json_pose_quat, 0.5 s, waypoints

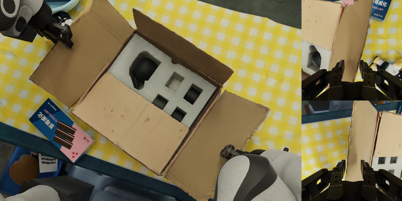R 340 -227 278, 8 33 -94, 15 93 34, 32. L 477 300 279, -9 -33 -94, 0 94 -33, 32. Camera 248 -42 1102, 19 7 -98, 35 -94 0
{"right": {"position": [0.340, -0.227, 0.278], "rotation": [0.025, 0.080, 0.982, 0.172], "gripper": 0.032}, "left": {"position": [0.477, 0.300, 0.279], "rotation": [0.043, -0.008, -0.985, 0.167], "gripper": 0.032}}

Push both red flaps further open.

{"right": {"position": [0.359, -0.156, 0.318], "rotation": [0.027, 0.086, 0.981, 0.171]}, "left": {"position": [0.456, 0.231, 0.323], "rotation": [0.044, -0.004, -0.985, 0.167]}}
